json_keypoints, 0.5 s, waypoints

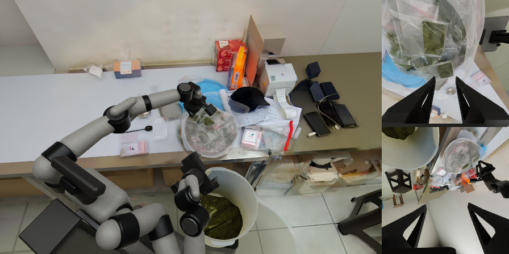R 277 -256 388, 80 -1 -61, 30 88 37, 89. L 574 -19 223, 0 4 -100, -100 8 0, 43. Camera -61 -409 1140, 49 32 -81, 54 -84 0
{"right": {"points": [181.4, -254.7, 460.1, 260.8, -304.0, 367.2, 293.0, -208.0, 407.8]}, "left": {"points": [573.9, -23.9, 342.5, 542.6, -16.5, 222.7, 605.1, -21.3, 222.5]}}

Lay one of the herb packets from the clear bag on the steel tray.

{"left": {"points": [578.3, -27.5, 297.6, 545.9, -18.4, 178.2, 607.7, -26.5, 177.1]}}
